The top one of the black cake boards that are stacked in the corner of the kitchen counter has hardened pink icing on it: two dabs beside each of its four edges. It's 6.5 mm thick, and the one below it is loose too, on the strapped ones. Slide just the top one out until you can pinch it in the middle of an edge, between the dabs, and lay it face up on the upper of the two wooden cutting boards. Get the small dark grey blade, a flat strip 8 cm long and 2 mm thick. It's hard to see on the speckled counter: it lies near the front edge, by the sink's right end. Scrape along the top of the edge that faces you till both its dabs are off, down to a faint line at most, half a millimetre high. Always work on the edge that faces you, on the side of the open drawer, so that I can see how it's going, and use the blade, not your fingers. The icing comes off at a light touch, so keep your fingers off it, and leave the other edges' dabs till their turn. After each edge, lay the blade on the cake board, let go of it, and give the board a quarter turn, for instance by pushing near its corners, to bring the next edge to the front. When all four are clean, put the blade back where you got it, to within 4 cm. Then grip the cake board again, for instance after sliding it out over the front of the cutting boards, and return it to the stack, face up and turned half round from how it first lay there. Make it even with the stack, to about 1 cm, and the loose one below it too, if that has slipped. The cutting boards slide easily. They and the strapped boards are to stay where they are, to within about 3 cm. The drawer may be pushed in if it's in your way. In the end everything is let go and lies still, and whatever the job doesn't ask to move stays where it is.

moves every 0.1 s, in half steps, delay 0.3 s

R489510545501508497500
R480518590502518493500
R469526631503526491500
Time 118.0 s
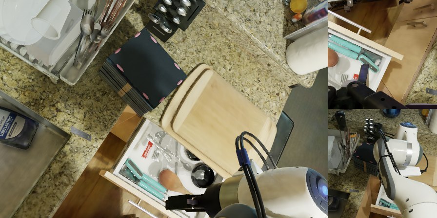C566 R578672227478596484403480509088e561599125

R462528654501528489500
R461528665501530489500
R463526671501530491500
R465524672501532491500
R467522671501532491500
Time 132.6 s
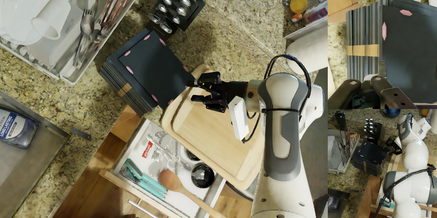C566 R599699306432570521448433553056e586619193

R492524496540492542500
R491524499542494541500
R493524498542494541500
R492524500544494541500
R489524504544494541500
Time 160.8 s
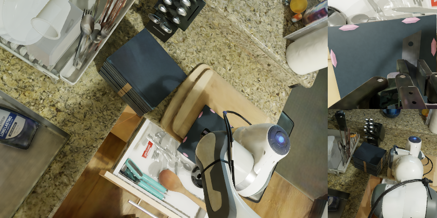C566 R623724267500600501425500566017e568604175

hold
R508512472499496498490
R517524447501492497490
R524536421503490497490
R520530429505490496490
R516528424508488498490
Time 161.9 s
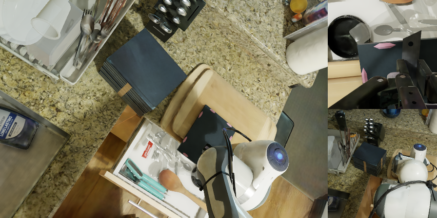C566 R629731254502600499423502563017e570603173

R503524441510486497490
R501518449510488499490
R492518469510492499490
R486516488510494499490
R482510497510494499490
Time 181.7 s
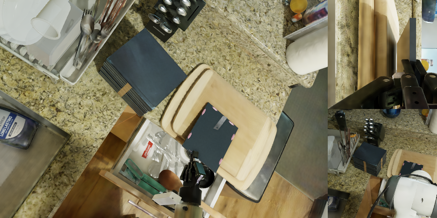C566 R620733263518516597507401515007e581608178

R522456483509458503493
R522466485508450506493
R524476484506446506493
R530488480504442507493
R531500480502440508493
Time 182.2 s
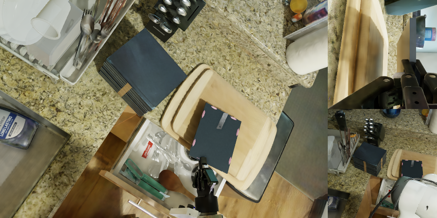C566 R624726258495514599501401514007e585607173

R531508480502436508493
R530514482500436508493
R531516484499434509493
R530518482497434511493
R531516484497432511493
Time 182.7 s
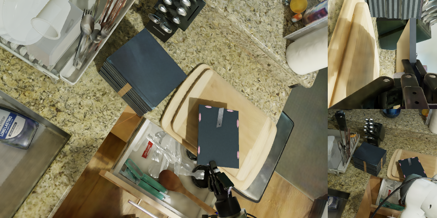C566 R629723255467513593496401512007e593612175

R532516482497432511493
R532516482495432510493
R532516482495432510493
R531516484493432511493
R529514485493434513493
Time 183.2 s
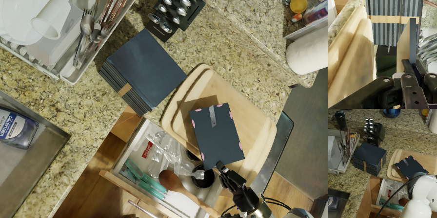C566 R636723254434513574491401510007e605625183

R529514485491438511493
R528516483491440511493
R526516482491442511493
R525514480490444509493
R522516476490448509493
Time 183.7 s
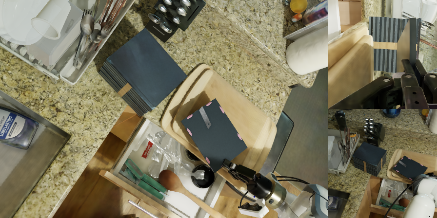C566 R641723256416514552488401507007e615640188

R519518473490452507493
R516522470487462506493
R511524467486472502493
R508526464485478500493
R503522463485482498493
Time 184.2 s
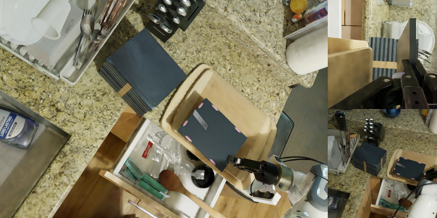C566 R645723258406513530487401504007e622657190

R501518462483484499493
R499518463483486499493
R499522465482488497493
R499526465480488496493
R500534466479490492493
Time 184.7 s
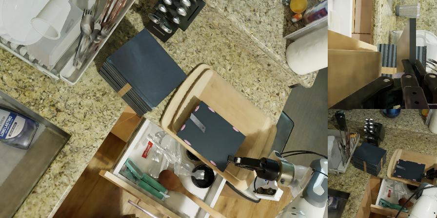C566 R647726258405518524483402505007e624664190

R499538471477490488493
R496538474474490485493
R492536475473492481493
R490528474470492478514
R490526474466494473505
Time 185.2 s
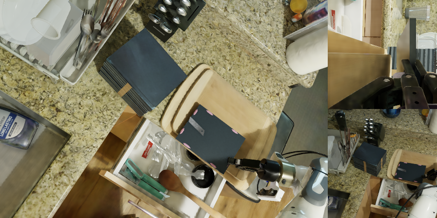C566 R649730256406525522477403510007e623663191

R489532472462496466513
R483524472463496468500e444418528
R478514471463498468514e437412526
R478508469463500469508
R482504464460502466511
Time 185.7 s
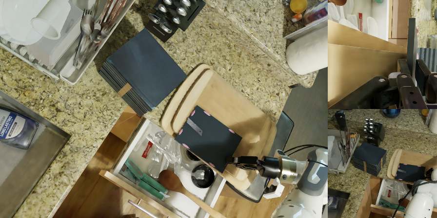C566 R650734257412544516459411521021e618656195

R487504458459502462505
R495504451458502461506
R500502448458502459500
R499464448458504461500
R495428451459504462500
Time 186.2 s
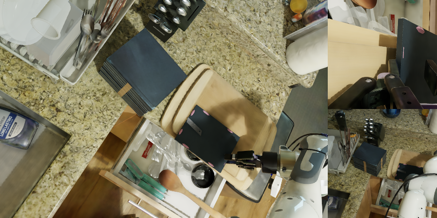C566 R650735258424565508441427533034e608645199

R491434457469504474500
R488454460477504486500
R488486460484504497500
R493508456485504500500
R495518458485504500500
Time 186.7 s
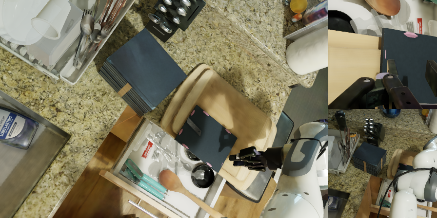C566 R652727256442582496426449544037e596634201

R494514462485502500500
R494508473488502502500
R495502485492500500500
R496496495
R497494499
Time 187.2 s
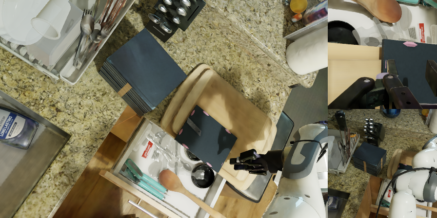C566 R651726252443582494426452547037e594631200

R498494501
R498494501
R499496498
R499496498
hold
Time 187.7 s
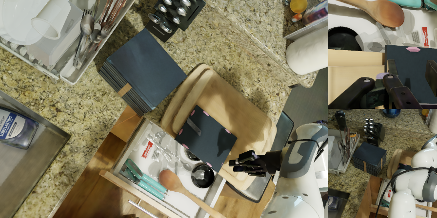C566 R651727251443582491426454548037e593631200

hold
hold
hold
hold
hold
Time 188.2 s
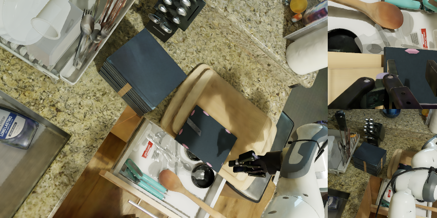C566 R650726251443582491426453548037e593630200

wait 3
R499504503502496499500e499498498
R490508509507484496500e493486492
R475516520515466489500e482468483
R456520539527444479500e467446468
R432518559535424472500e450422455
R404504574544404467500e435406439
R381484589549388464500e424396423
R366464596552378459500e418394410
R356448595552376457500e416398405
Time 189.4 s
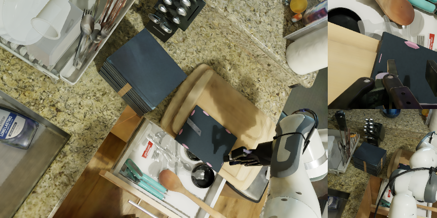C566 R646729257455588485411458520037e590626198

R357442584548382460500e422410405
R373446562539398465500e434428414
R407464531528426475500e451448431
R447486504517454486500e471468453
R479504488508476493500
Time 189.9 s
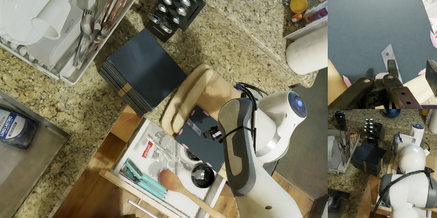C566 R624720280490599492418487445037e578612187

R495516485506488498500
R498518488504492499500
R497518490504494499500
R494514494504496499500
R494510494
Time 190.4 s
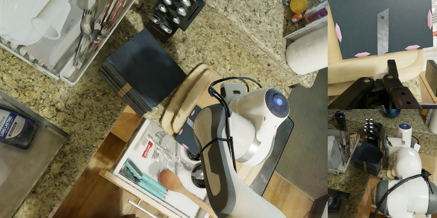C566 R615715283499600499433498426037e573607180

R494504494
R495500497
R496498499
R496498501
R497500503
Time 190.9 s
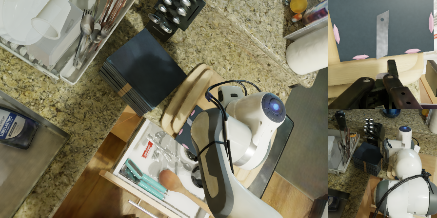C566 R615718282500600500434500425037e572607180

R497500503
R499502503
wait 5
R513528509
R525554513
R537578518
R536572516
R536568516501502502500
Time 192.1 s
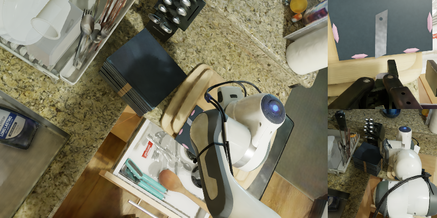C566 R615718282500600501434500425037e572606180

R533558519
R531548520
R527542521
R523532520
R519528519
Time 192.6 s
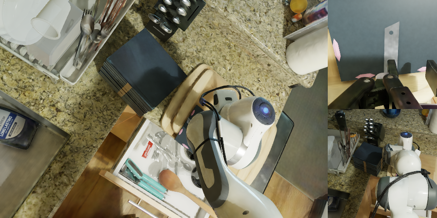C566 R619730283500600500433500426037e575610185

R516524518
R514522517
R513522515
R513522515
R512522513
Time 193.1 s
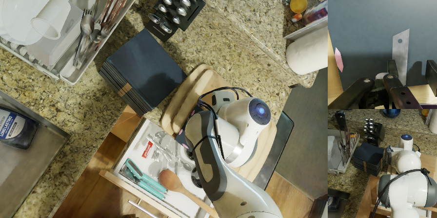C566 R621736284501600500433501426037e577613189

R512518513
R510512514
R510508514
R510504514
R510504514
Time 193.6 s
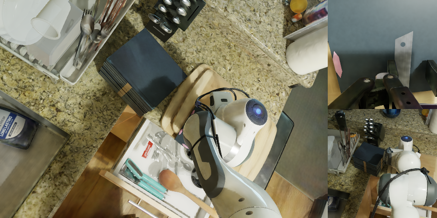C566 R621739284501600500433500426037e578614190

R510504512
R509504510
R506504506
R501502504
hold
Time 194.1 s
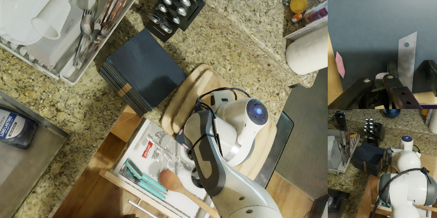C566 R622740285500600501433501426037e578615191

R496498499
R496498499
R495498497
R495498497
R497498497
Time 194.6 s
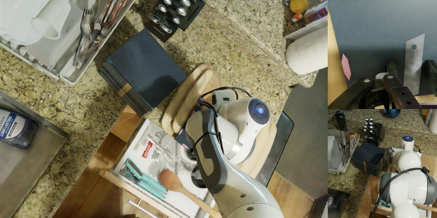C566 R623740286500600501433501425037e579616192

R499498496
R499498496
R499498496
R499498496
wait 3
R499496498500502500463
R499496498499502498463
R499496498499502498467
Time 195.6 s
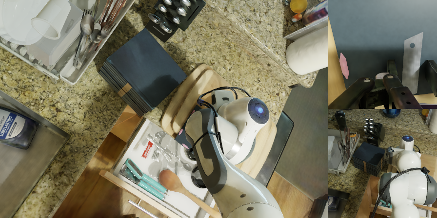C566 R623740286499600501433500425037e579616192

R499498498499502498477
R499500498500502500484
R499500498500502500484
R499500498499500498484
hold
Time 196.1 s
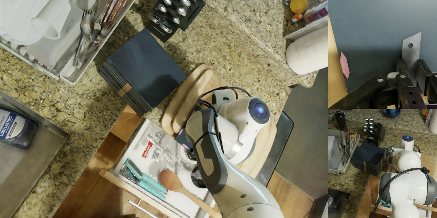C566 R623740286499600501433500426017e579615191

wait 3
R503474491500506500490
R507448481500512500490
R511450467500528500490
R517464453502540499490
R519486440502548499490
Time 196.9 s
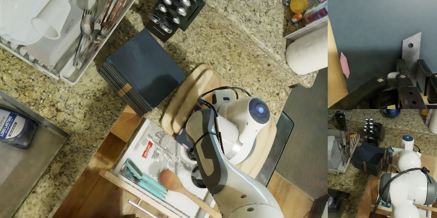C566 R623739286499600501432500427017e579615191

R517502434503552501490
R518508436504554501490
R517508440506556500490
R516508443506556500490
R514506445508556500490
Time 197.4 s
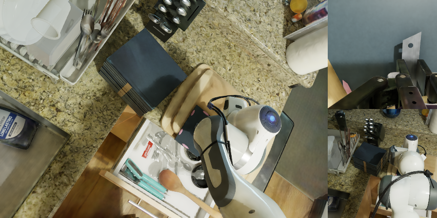C566 R626733277500600500416500446017e577611185

R515506447508556500490
R515506447508556500490
R515504447508556500490
R515504447510558499490
R515504447510558499490
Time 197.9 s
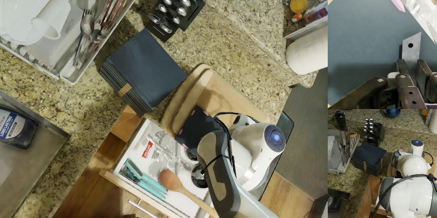C566 R630735266500600500402500479017e576607180

R514504445508556498490
R514504445508556498490
R515504447508556498490
R517504447508556498490
R517504447508556498490
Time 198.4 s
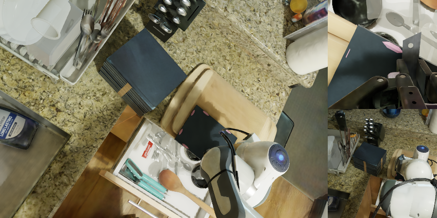C566 R634736256501600501401501514017e575605175

R517506453508550498490
R512510459508546498490
R504516478508530498490
R496520495508518498490
R490518509506508498490
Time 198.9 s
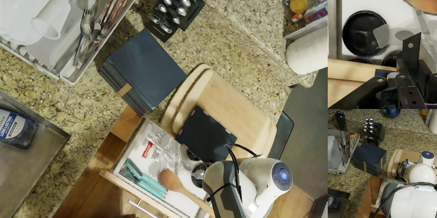C566 R637737246502600502412501547017e575603171

R486514517506506498490
R491510519506504498490
R491510519506502498490
R491510519
R495510518
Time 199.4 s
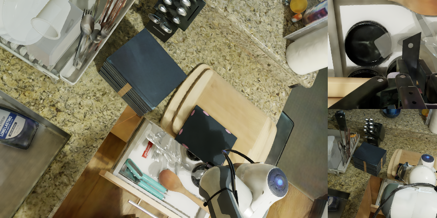C566 R635739244503600502416501555017e574603170

R493510519
R493510519
R497510518
R498510515
R502510512
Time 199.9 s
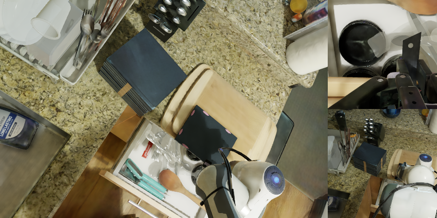C566 R633739245503600503416501555017e574603170

R504510511
R505510511
R505510511
R505510509
R502508506
